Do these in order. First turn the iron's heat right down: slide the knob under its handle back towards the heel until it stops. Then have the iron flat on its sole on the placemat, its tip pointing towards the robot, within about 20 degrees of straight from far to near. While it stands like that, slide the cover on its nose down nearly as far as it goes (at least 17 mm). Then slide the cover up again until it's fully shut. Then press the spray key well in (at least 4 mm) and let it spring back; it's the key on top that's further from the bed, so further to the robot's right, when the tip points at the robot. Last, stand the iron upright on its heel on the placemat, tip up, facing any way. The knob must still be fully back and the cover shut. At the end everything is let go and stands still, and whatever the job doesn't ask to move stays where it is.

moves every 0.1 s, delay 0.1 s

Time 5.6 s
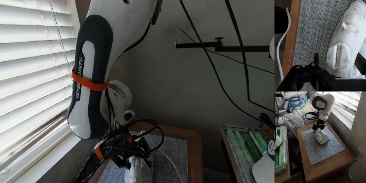C523 R494615331549586484413550504066e521460306

R501498499
R501498500
R501498500
hold
R502500504
R503501507
R504502512
R505502516
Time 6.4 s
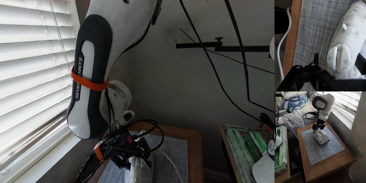C523 R495614331549586483414550504066e521460307

R504502515
R504502515
R503502514
R503502515
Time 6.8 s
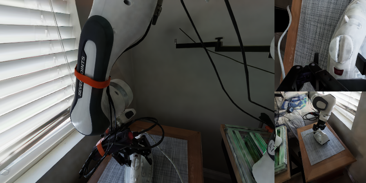C523 R495614333548586483413550504066e522460308

R503502517
R503502518
R502502516
R502503513
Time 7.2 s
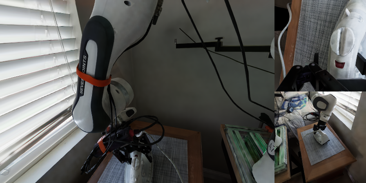C523 R495614336548586482413549505066e522460308

R502503510
R502503509
R502503509
R502503509
R502503509
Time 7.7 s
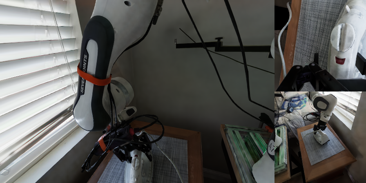C523 R496614337548586482413549505066e522460309

R502503507
R501503504
R501502502
R501502502
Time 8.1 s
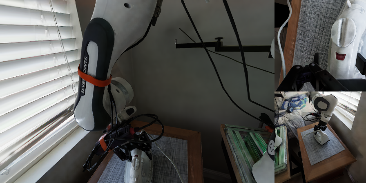C523 R496614338549586483414550504066e521461309

R501502502
hold
hold
hold
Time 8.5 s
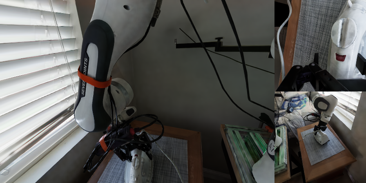C523 R496615338549586484414550503066e521461309

R496494498
R492489496500502501500
R489485495
R487481493
R489482493502502506500
R492485493504502512500
R494489492507503519500
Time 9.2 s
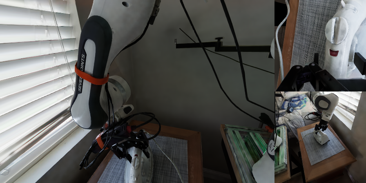C523 R492613340546588485412547504066e522460309

R498491490508503524500
R501491487508504526500
R502490485508505528500
R502490484507504528500
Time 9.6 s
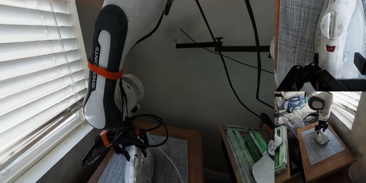C523 R489613342525597495404525509066e527454308

R502489485507503528500
R504489487504502520500
R506488490501502512500
R505487494500502507500
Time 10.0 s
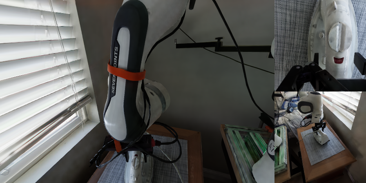C523 R490614339505600501401505511066e531451308

R501487495499502505500
R501488494499501504500
R501490493499501504500
R502491493499501503500
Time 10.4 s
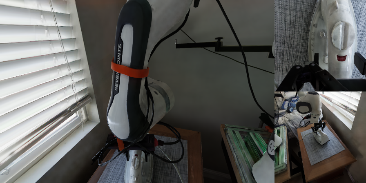C523 R489612339502600501401502512066e533449309

R502494495
R502496498
hold
hold
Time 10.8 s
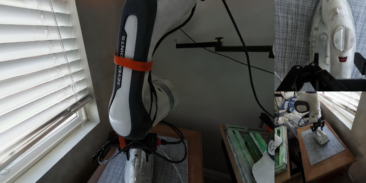C523 R490610338500600500401500513066e535448309

R499502501
R499503501
R499503501
R499503501
R499503501
R499503501
R499503501
R499503501
R498502501
R498501501
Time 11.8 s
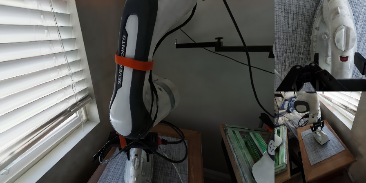C523 R490611338500600500401500513066e535448309

R498501501
hold
hold
hold
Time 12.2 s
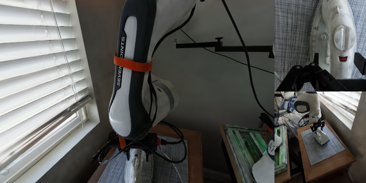C523 R490611338500600500401500513066e535448309

hold
hold
R500499500500500500460
R500499500500500500460
R500499500500500500460
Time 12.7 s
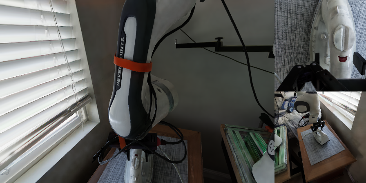C523 R490611338500600500401500513053e535448309

R500499500500500500460
R500499500500500500460
R501500499500500500465
R501500499500500500466
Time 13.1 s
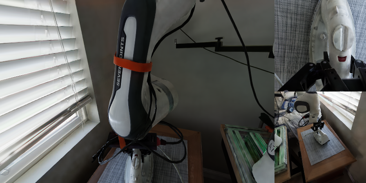C523 R490611338500600500401500513034e535448309

R501500499500500500466
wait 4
R501495499
R501490499
R501482499
R501475499
R500475499
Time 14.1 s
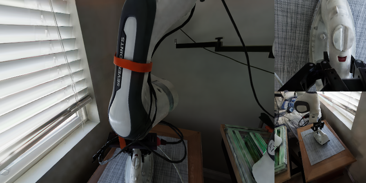C523 R490611339501600501401501512034e535448309

R499476497
R498479496
R498481496
R499483496
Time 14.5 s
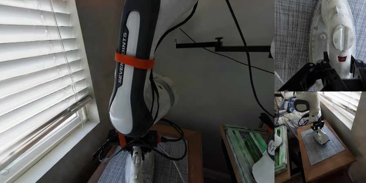C523 R490609339501600501401501512034e537446307

R498483497
R498484497
R497487497
R497491498
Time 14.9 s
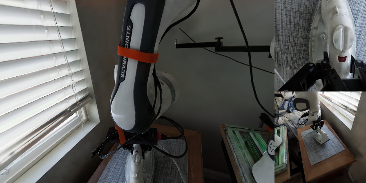C523 R490606338501600500401501513034e539445307

R498496499
hold
R500503501
R499504502
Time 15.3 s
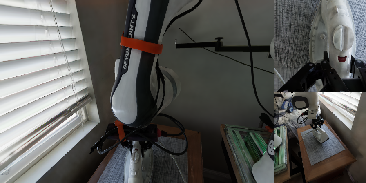C523 R490604338500600500401500513034e541443307

R499503502
R499503502
R499503502
R499503502
R498503502
R498503502
R497502502
R497501502
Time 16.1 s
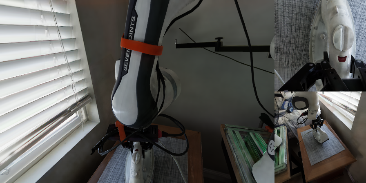C523 R491605338501600500401501513034e541443307

R497500501
R498500501
hold
hold
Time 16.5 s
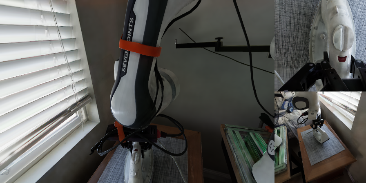C523 R490605338500600500401500513034e540444307

R498500500500494500490
R497500500500488500490
R496500500500481500490
R495501500500477500490
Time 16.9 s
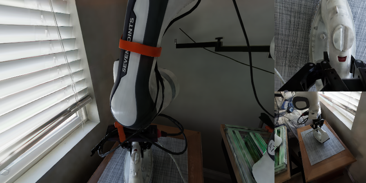C523 R489605338501600500400501505034e540444307

R495501500499474500490
R495501500499473500490
R495501501499473501490
R495501501499473501490
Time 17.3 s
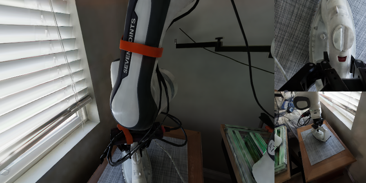C523 R488605337501600501402501480034e540444308

R494501501499473501490
R494501501500473500490
R494501501500473500490
R494501500500473500490
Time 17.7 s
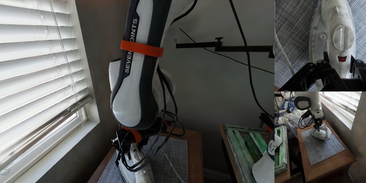C523 R486605338501600501411501455034e540444310

R493501500499473501490
R493500500499473501490
R493500501499472501490
R493500501499472501490
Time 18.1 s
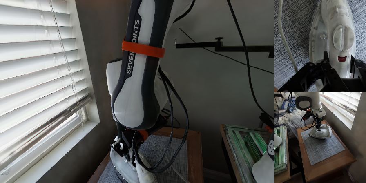C523 R485605337501600500425501433034e539445312

R493500501499472501490
R493501500499473500490
R493501500500473500490
R493502500500473500490
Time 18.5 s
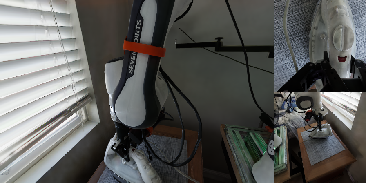C523 R483605338501600501446501416034e539445313

R494506499499478500490
R496509499499484500490
R496511500499488501490
R497510500499491501490
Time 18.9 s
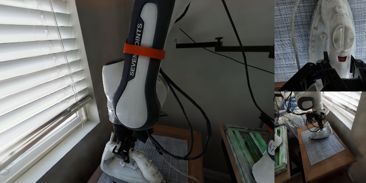C523 R482607337501600501461501408034e538446315

R497510500499494501490
R497510500499496501490
R497510500500497501490
R497508499500497501490
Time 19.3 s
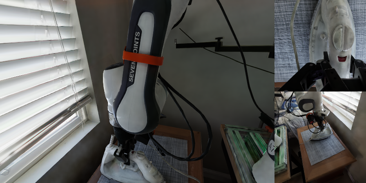C523 R482610338501600500464501407034e536448316

R497505499
R498502499
R498502498
R498502498
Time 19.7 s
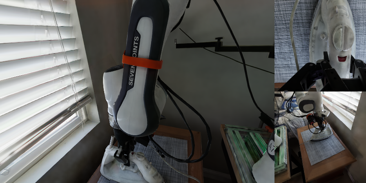C523 R482611338501600501465501407035e535449316

R498502498
R499501499
R499501499
hold
hold
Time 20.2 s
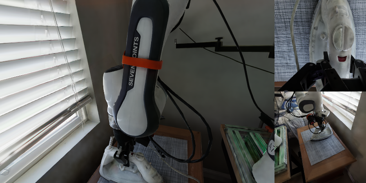C523 R481611337500600500466500406034e535449316

hold
R500501500500500500528
R500500500500500500528
R500500500500500500528
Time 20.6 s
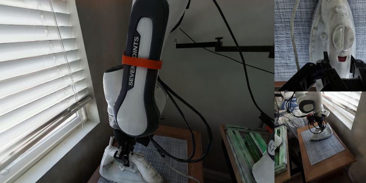C523 R480611337499600501466500406042e535449317

R504501499499500499520
R515501496499501497511
R523501494498501496500
R537501489498501494500
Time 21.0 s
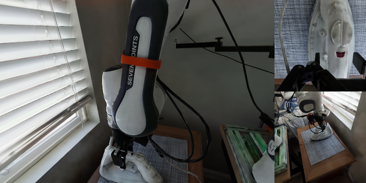C523 R481611337499600500467500406062e535449317

R547500485497501492500
R547498483497500492500
R545497484497500492500
R541497485497500492500
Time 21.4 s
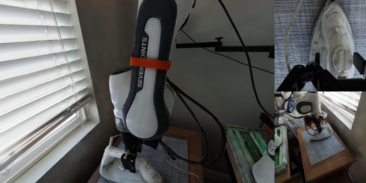C523 R491612334505600498466500406062e536448317

R536497486497500492500
R532498488497500493500
R527498489498501494500
R523497491498501494500
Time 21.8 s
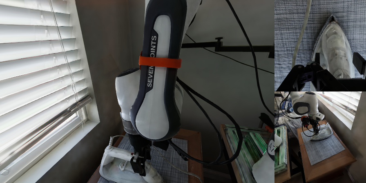C523 R498613332510599497467500406062e537447316

R521497492498501495500
R519497492498501495500
R519497492498501495500
R519497492498501495500
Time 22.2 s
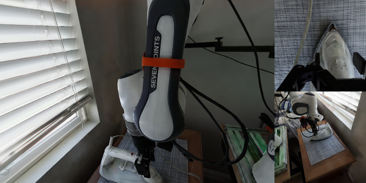C523 R501614330513599496467500406062e538447316

R518497492498501495500
R515496493498501496500
R512496494499501497500
R511495495
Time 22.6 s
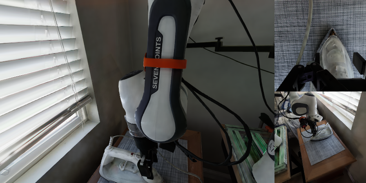C523 R503614330514599495467500406062e538447316

R510495495
R510495496
R510495496
R508495496
R505496497
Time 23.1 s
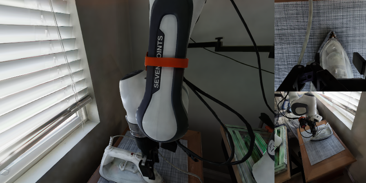C523 R505614329516599494467500406062e539446316

R503498498
hold
hold
hold
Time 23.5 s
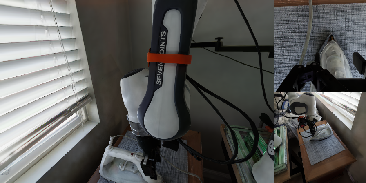C523 R506613328516598494466500406062e540445316

hold
hold
hold
hold
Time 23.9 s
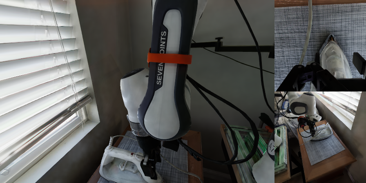C523 R506613328516598494466500406062e540445315

hold
R499501501
R499501502
R499501502
R499501501500500500460
R499501501500500500460
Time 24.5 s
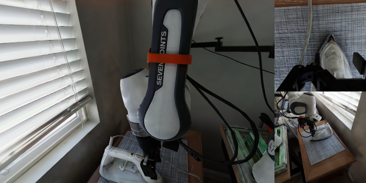C523 R506613328516598494466500406059e540445315

R499501500500499500460
R499501500500499500460
R499501501500499500460
R499501501500500500469
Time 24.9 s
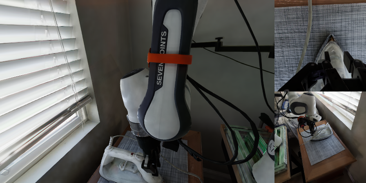C523 R506613328516598494466500406022e540445315

R499501501500500500478
R499501501500500500488
hold
hold
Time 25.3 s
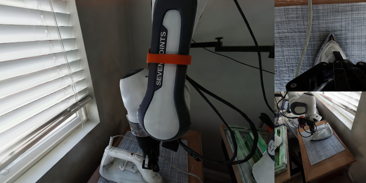C523 R506613328516598494466500406000e539445315

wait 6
R500502500
R500503501
R501506500
R502509500
R503512500
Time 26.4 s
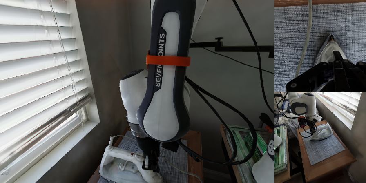C523 R506614328517598494466500406000e538446316

R503514499
R503515499
R502515499
R501514499
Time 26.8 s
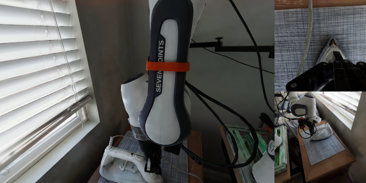C523 R508617328519598494466501406000e536448316

R500513499
R499513499
R499512500500500503500
R497510500500500503500
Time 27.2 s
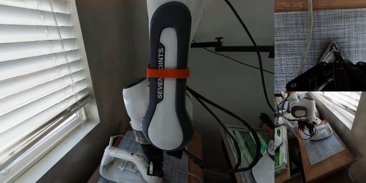C523 R510618327519598494466501406000e535449316

R497510500500500503500
R497510500500500503500
R497510500500500503500
R497510500500500503500
R497510500500500503500
R497510500500500503500
R497510500500500503500
R497510500500500503500
R497510500500500503500
R497510500500500503500
R497510500500500503500
R497510500500500503500
R498501500500500503500
R500492499500500503500
R503490498501500505500
R507488497501500507500
R511492495502500509500
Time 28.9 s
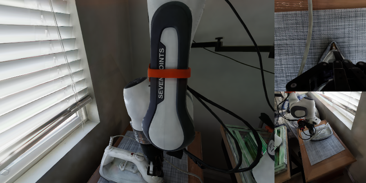C523 R509618328517598495466501406000e535449316

R515496493503500510500
R516502493503500511500
R514505493503500511500
R511508494502500510500
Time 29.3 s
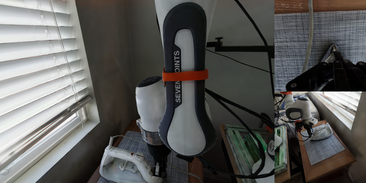C523 R513619326509600498467501406000e534449317

R508508496502501508500
R504508497502501508500
R500507499502501508500
R498506499502501508500
